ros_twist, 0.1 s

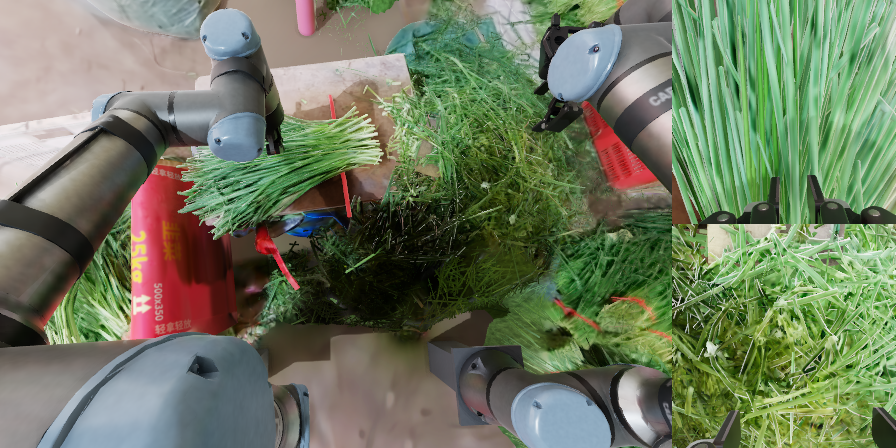R 577 -393 181, 0 0 -100, 97 -23 0, 87. L 567 169 84, 0 -6 -100, 99 11 -1, 22. Camera 222 60 738, 22 -3 -98, -3 -100 2

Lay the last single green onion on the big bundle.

right_twist: {linear: {x: 0.000, y: 0.000, z: 0.000}, angular: {x: 0.00, y: 0.00, z: 0.00}}
right_gripper: {position: 0.088}
left_twist: {linear: {x: 0.000, y: 0.000, z: 0.214}, angular: {x: 0.00, y: -0.03, z: 0.00}}
left_gripper: {position: 0.062}
